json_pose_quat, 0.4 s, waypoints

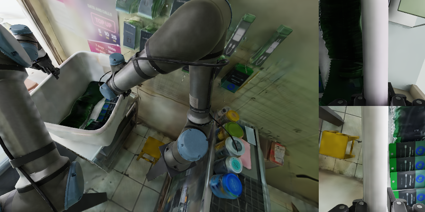R 499 -110 -15, 0 0 -100, 50 87 0, 25. L 788 299 -19, 0 -1 -100, 50 87 -1, 26. Camera -59 -40 663, 49 -36 -80, -37 -91 19
{"right": {"position": [0.499, -0.110, -0.015], "rotation": [0.000, -0.257, -0.966, 0.000], "gripper": 0.025}, "left": {"position": [0.788, 0.299, -0.019], "rotation": [0.001, -0.258, -0.966, 0.003], "gripper": 0.026}}

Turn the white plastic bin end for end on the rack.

{"right": {"position": [0.496, -0.108, -0.016], "rotation": [0.000, -0.265, -0.964, 0.001], "gripper": 0.000}, "left": {"position": [0.792, 0.296, -0.020], "rotation": [0.001, -0.266, -0.964, 0.003], "gripper": 0.000}}
